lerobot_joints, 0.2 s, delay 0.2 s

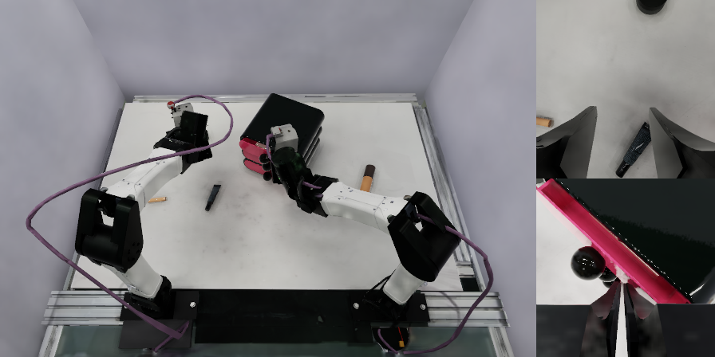R joints 47 96 60 8 27 14, 368 -9 159, 87 28 -41, 30 -96 -2, 2. L joints -17 95 69 -25 -25 -27, 414 243 142, 68 25 -69, 33 -94 -1, 51. Camera -163 1 959, 51 2 -86, 1 -100 -2
{"right_j1.pos": 47.2, "right_j2.pos": 96.1, "right_j3.pos": 59.8, "right_j4.pos": 7.7, "right_j5.pos": 26.7, "right_j6.pos": 14.2, "right_grip.pos": 2, "left_j1.pos": -17.3, "left_j2.pos": 95.1, "left_j3.pos": 68.9, "left_j4.pos": -24.7, "left_j5.pos": -25.2, "left_j6.pos": -26.5, "left_grip.pos": 58}

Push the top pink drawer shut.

{"right_j1.pos": 45.2, "right_j2.pos": 95.9, "right_j3.pos": 59.1, "right_j4.pos": 11.5, "right_j5.pos": 24.8, "right_j6.pos": 11.3, "right_grip.pos": 2, "left_j1.pos": -17.3, "left_j2.pos": 95.1, "left_j3.pos": 68.9, "left_j4.pos": -24.7, "left_j5.pos": -25.2, "left_j6.pos": -26.5, "left_grip.pos": 58}
